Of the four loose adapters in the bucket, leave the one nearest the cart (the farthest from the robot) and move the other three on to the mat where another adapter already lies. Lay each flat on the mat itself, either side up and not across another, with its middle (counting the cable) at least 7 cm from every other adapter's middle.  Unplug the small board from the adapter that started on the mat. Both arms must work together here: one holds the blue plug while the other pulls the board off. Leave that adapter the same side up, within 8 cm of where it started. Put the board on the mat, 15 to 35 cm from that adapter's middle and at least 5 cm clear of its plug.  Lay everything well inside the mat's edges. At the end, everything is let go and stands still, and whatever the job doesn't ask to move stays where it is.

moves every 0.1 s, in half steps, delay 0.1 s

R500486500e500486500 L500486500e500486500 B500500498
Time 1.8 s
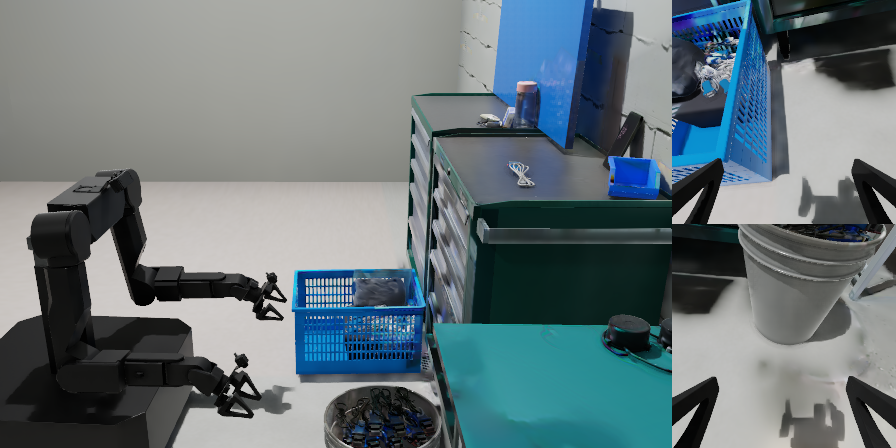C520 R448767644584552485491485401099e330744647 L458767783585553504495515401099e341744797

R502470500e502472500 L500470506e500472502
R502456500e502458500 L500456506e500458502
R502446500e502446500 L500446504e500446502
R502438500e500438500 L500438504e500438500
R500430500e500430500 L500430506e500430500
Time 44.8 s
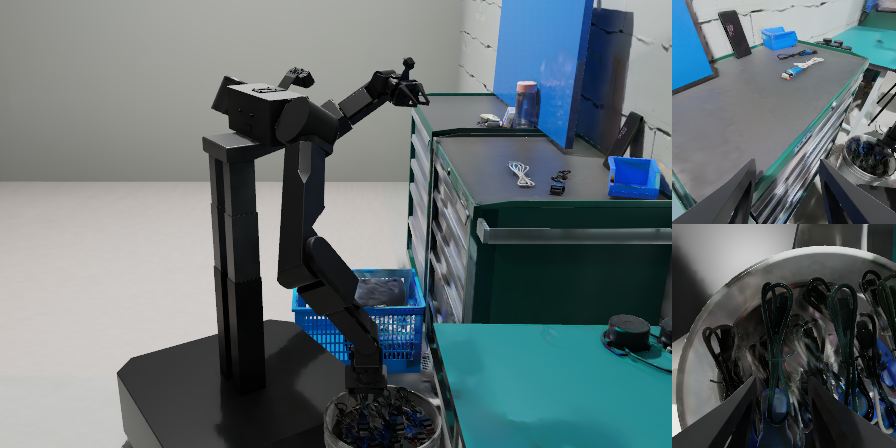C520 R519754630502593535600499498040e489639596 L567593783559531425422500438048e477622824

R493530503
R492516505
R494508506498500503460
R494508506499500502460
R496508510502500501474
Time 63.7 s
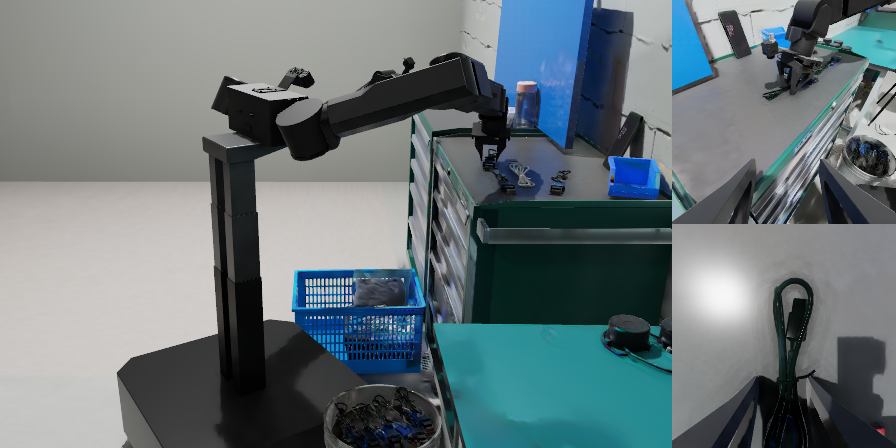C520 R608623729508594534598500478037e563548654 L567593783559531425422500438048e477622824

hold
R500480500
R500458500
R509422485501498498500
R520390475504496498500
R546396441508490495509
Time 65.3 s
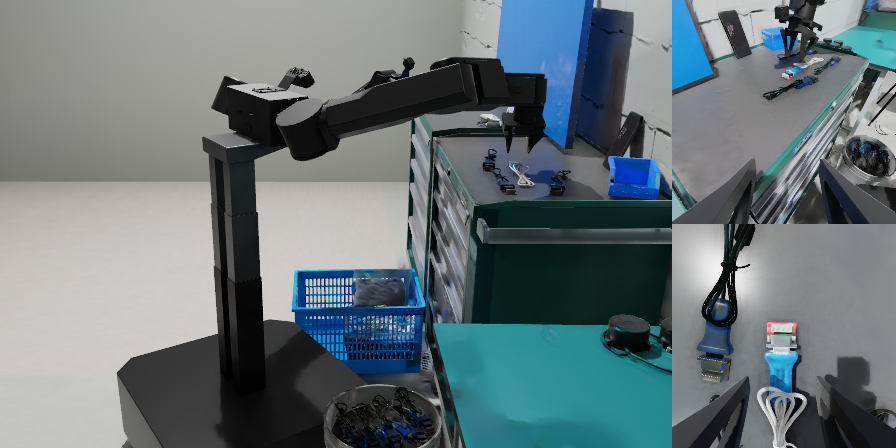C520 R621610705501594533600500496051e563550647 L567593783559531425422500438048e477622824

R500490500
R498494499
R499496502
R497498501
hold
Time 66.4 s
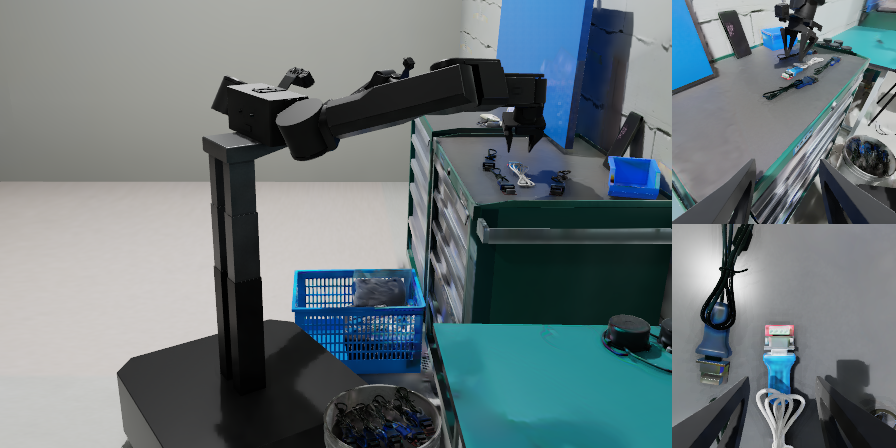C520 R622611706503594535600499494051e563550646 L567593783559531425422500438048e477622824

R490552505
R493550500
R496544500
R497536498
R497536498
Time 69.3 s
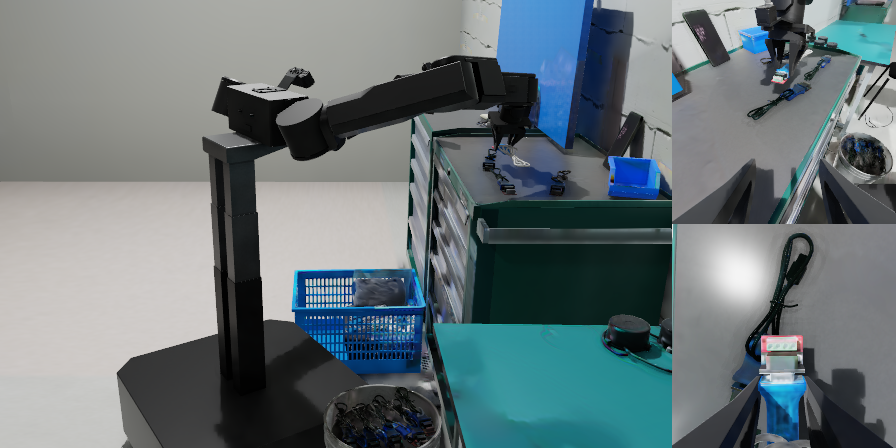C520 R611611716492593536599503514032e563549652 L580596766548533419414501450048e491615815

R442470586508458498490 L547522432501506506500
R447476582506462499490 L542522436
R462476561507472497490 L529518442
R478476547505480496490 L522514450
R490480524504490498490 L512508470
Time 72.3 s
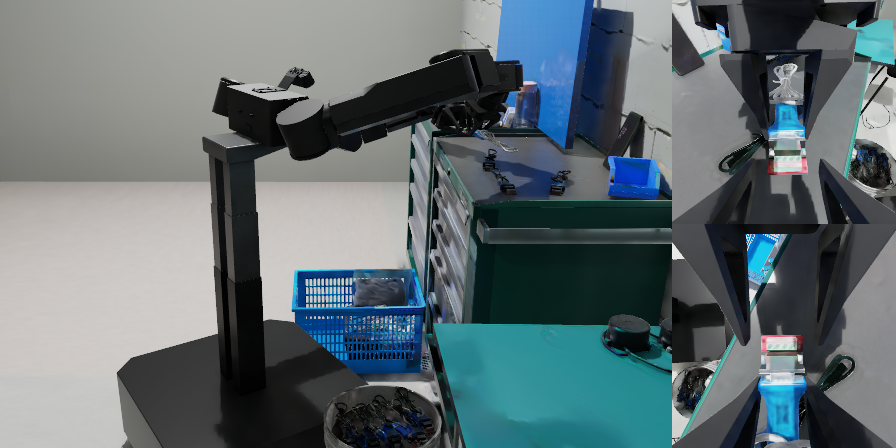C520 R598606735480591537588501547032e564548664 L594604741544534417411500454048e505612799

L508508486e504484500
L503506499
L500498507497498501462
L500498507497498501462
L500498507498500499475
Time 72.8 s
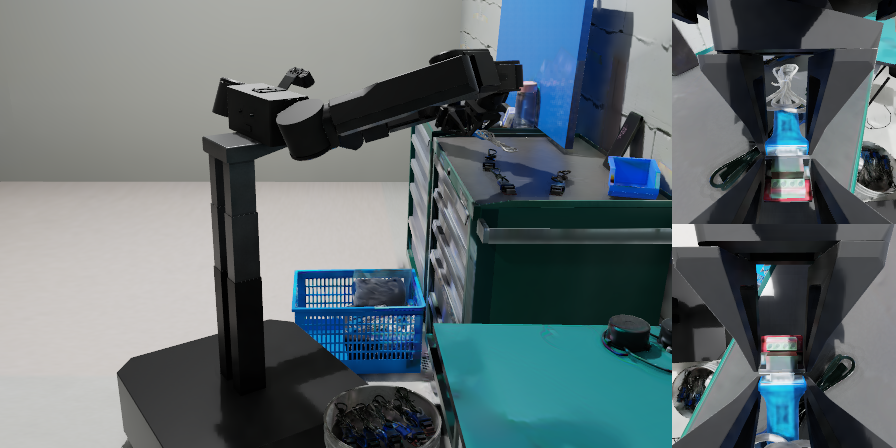C520 R598606735480591537588500547032e564548664 L596606738544535417411500454032e507610797

L499500509498500499481
L500498507499498502481
L500498507500498500481
hold
hold
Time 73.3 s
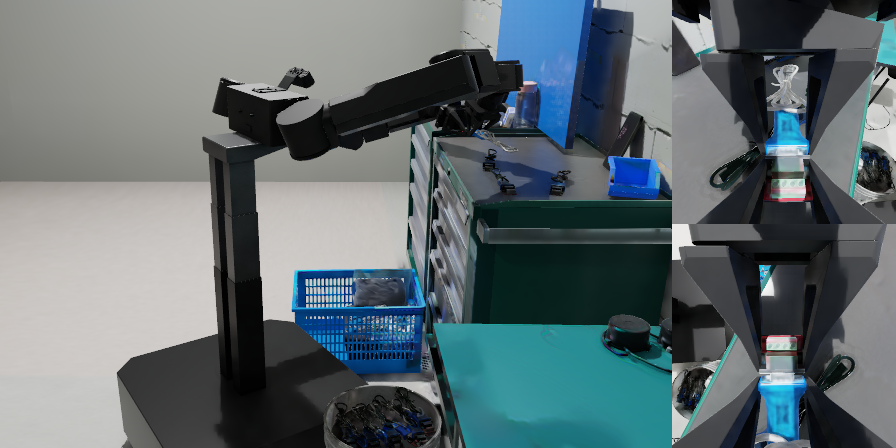C520 R598606735480591537588500547032e564548664 L596606738543535417411500454030e507610798

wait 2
R504500493 L492498514
R507500485 L486496527
R513502480 L481494538
R520506472 L479498548
R529512461497506498490 L479500557e474496543
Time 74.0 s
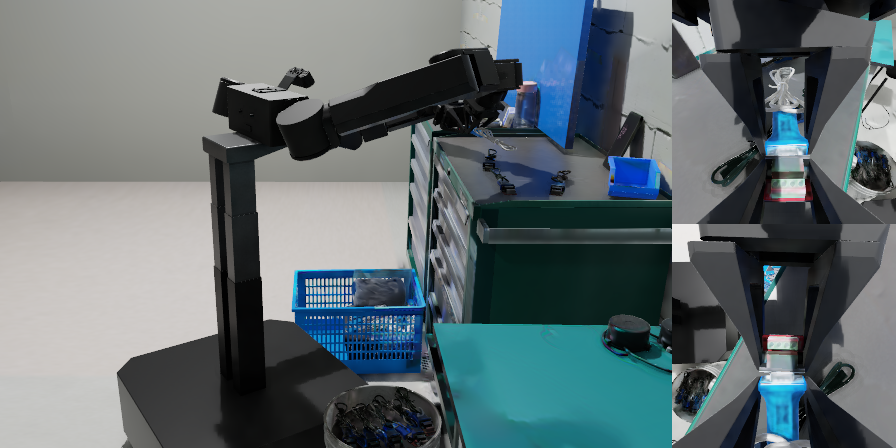C520 R595604736477589539586500551032e564547663 L593604739543534416411500455030e505610800

R539514451497510498490 L480502567e471494548
R538512450497510501490 L482506567
R521510470499506502490 L483502534
R511514486 L489498507
R506512490 L494500501
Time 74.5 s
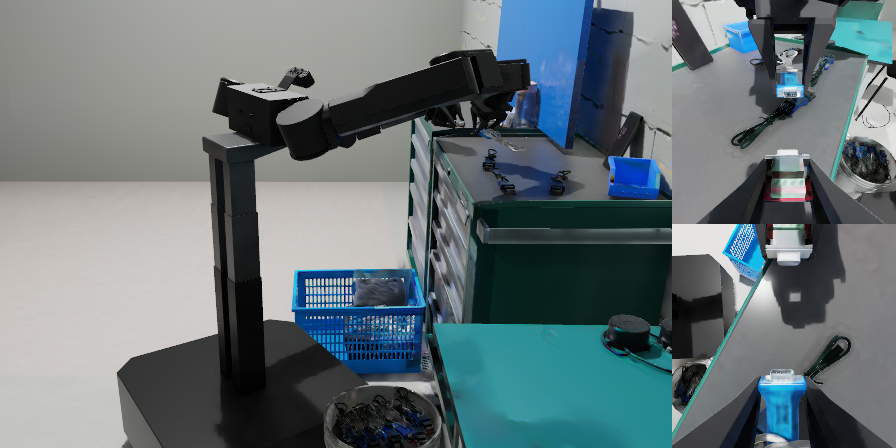C520 R600604730480590538588499548032e564548661 L590603751545533417412501453030e500610807

R505512491 L499506506
R505512491 L499506506
R505512491 L499506506
R505512491 L500506504
R505510491 L500504504
R503506495
hold
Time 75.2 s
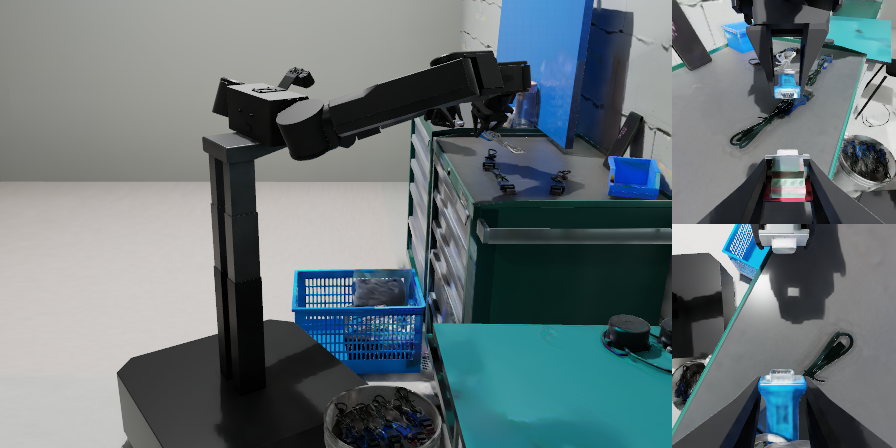C520 R601605729480590538588500547032e565549661 L589603751544534417412501453030e500610807

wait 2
R509500489497508501490 L510502504501494503490
R520502479497516501490 L519504507504490505490
R538500462496528500490 L531508510509482505490
R547494454495538497490 L543508510510476506490
R553490448493542496490 L545508507509472508490
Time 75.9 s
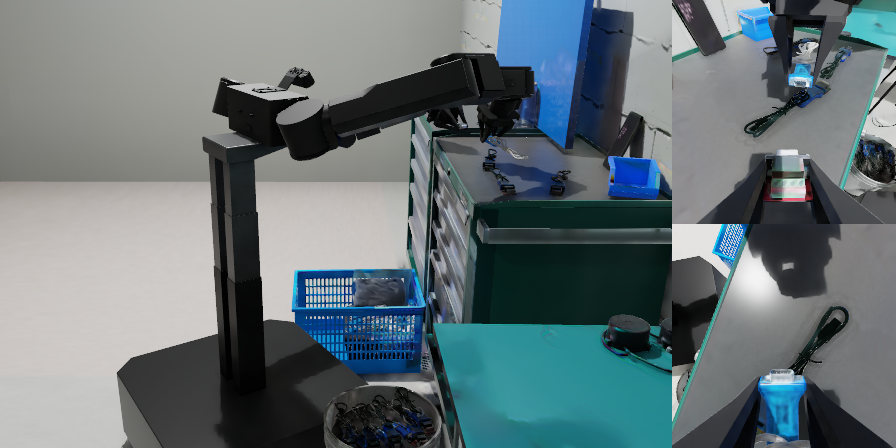C520 R607608724485591538594502533032e564549659 L594606754551539424417499444030e500610807

R549490448495542497490 L548508502512470507490
R539504456494540499490 L535504489511478505490
R528510463494536499490 L527500475510484504490
R516516474496522500490 L521506473507492500490
R508520484497510501490 L519514474
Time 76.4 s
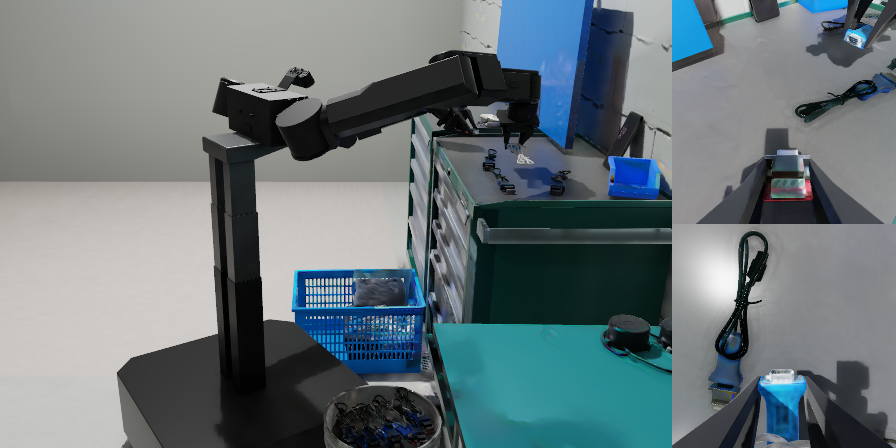C520 R620611712501594535600500496032e563548652 L603612760565550442434498425030e501610806

R505534491 L515528479e509492489
R505548491 L514542485e508496491
R500558493 L507542488
R498552496 L507534493
R496526500499500502516 L505522491501498503519
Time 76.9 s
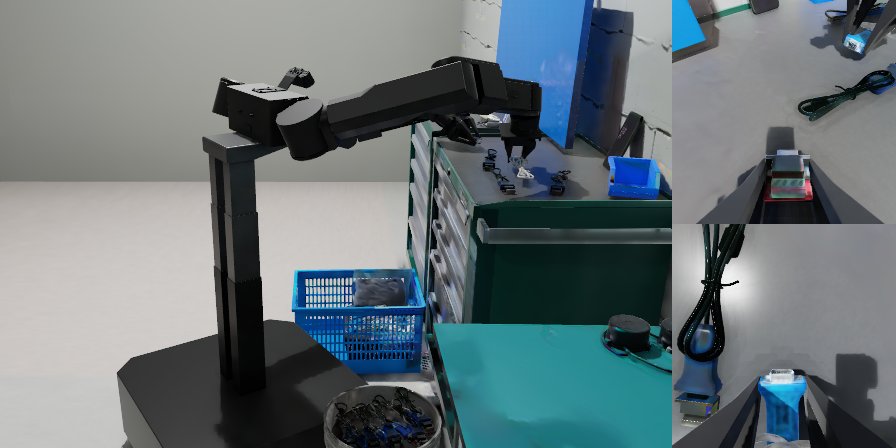C520 R622620710503594535600500493032e564551652 L606618758566549443434501425030e502610805

R494510501499498502516 L501516491501498503519
R494500501500498500514 L501504487500502500517
R496500502 L501500487
R494500501 L503500488
R493500503 L502498489
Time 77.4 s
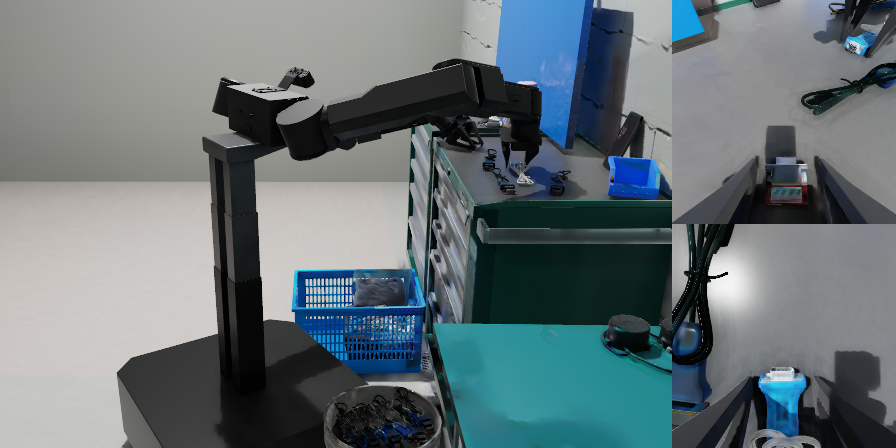C520 R622622710503594535600500492046e565552652 L606621759566550443434500425047e502611805

R493500503 L502498489
L501498487
L502498489
L500498493
hold
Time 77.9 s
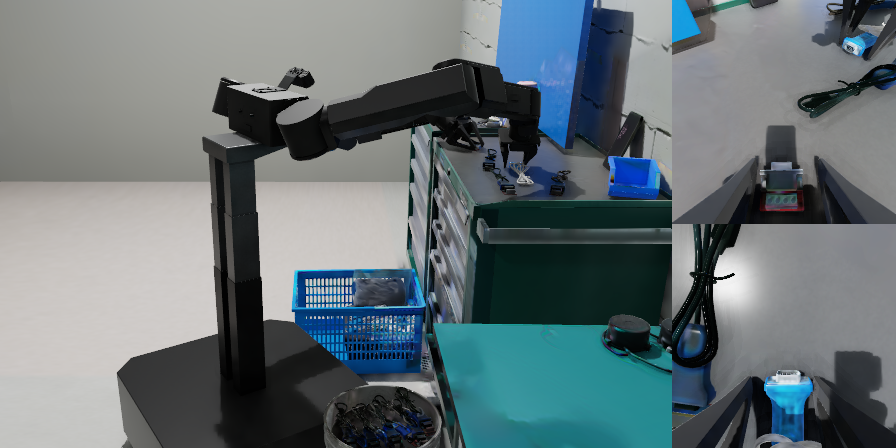C520 R621622710502594535600500493046e565552652 L606620757565550443434500425047e502611804

hold
R500478500 L492480509
R500460500 L483462516
R503430502 L470424529
R507406504 L461404544
R512414503 L466408554500496493500
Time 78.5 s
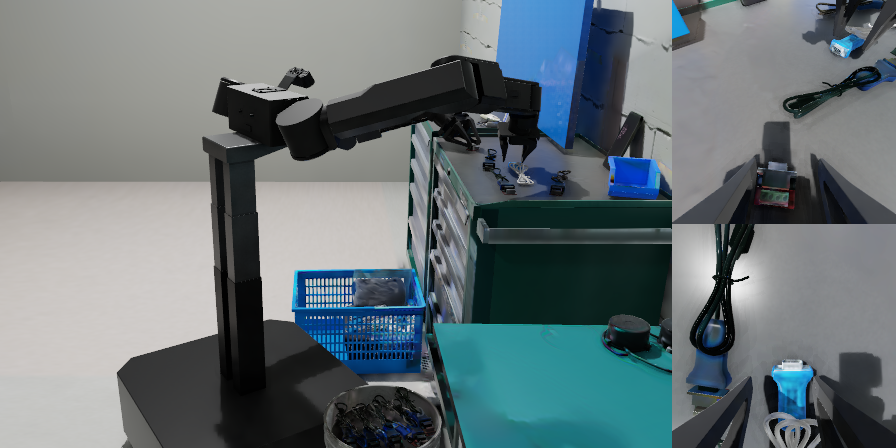C520 R620616709500594534600502493046e563549651 L602617757562552442432498426047e501610805

R512430507 L474416545500496493500
R506462506 L484446523
R506478506 L492466516499500494500
R505486503 L496480518
R505488503 L498480522
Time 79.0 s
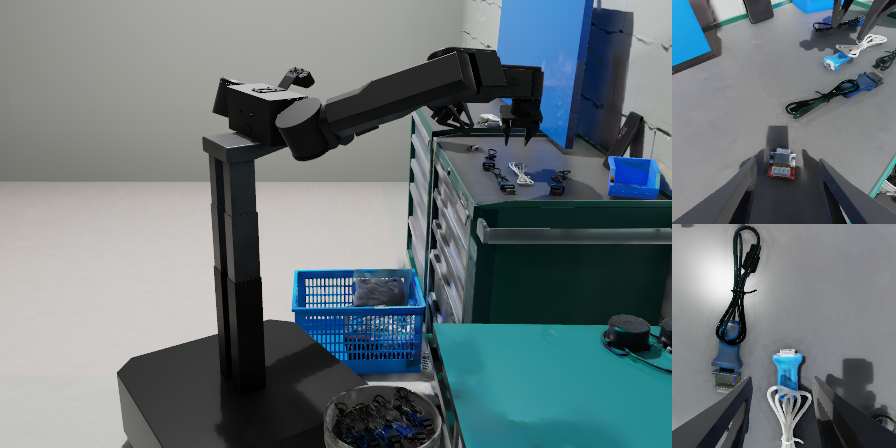C520 R620607709501594534600501493046e562545651 L598607761563551442433499426047e499608810

R506488506 L498482522
R504488505 L498480522
R504488505 L498484518
R502492504 L499490509
R501496503 L499494502
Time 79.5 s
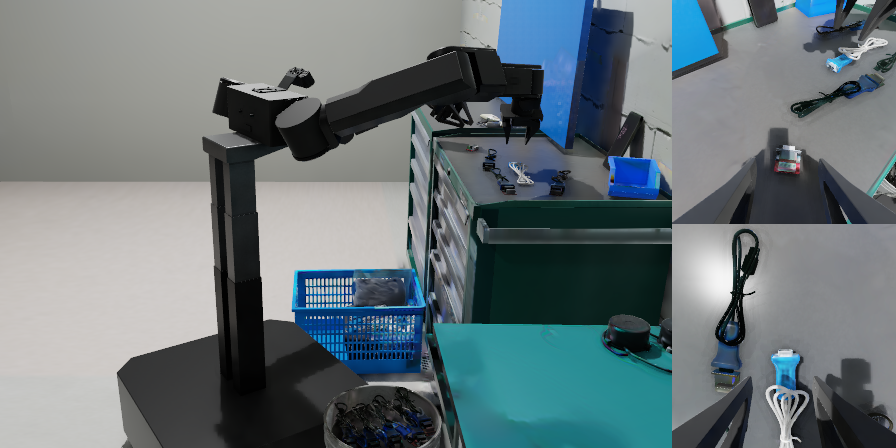C520 R621606710502594534600500493046e561545652 L598605764564550442434499425047e498608811

R499496502
R500498500
hold
hold
hold
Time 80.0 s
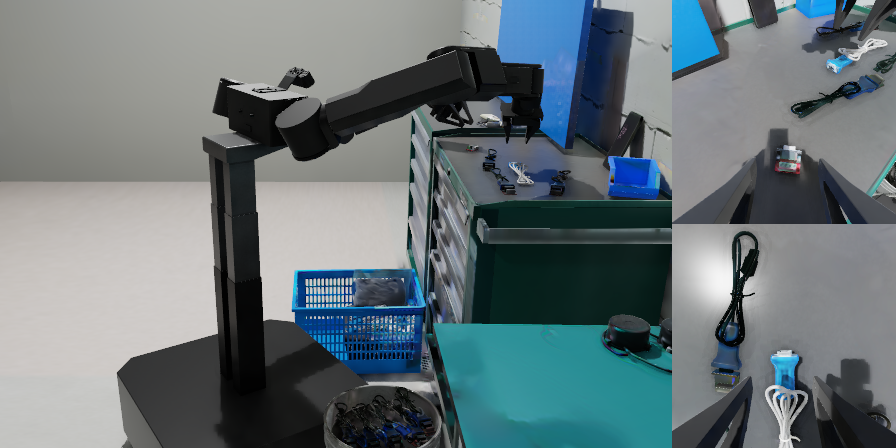C520 R621605710502594535600500493046e561545652 L598605764564550442434499425047e498608811

hold
hold
hold
hold
hold
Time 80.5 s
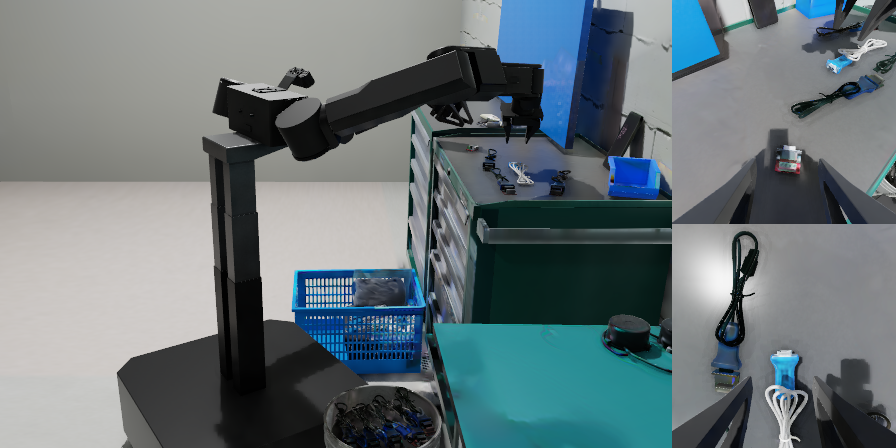C520 R621605710502594535600500493046e561545652 L598605764564550442434499425047e498608811

hold
hold
hold
hold
hold
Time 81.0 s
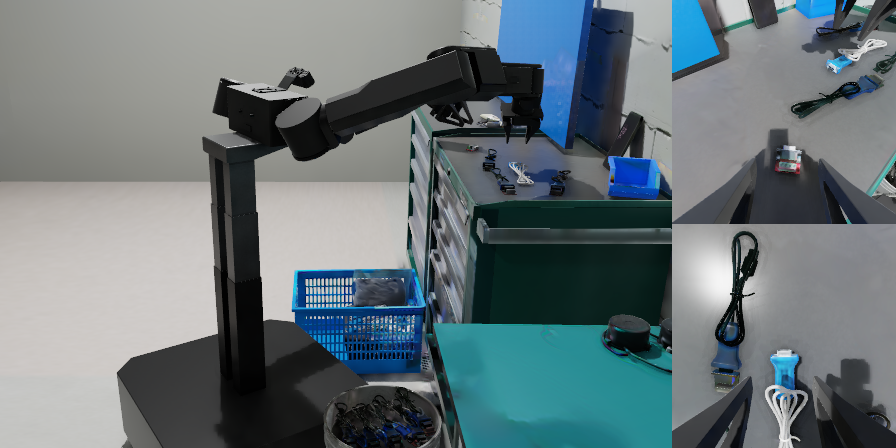C520 R621605710502594535600500493046e561545652 L598604764564550442434499425047e498608811

done
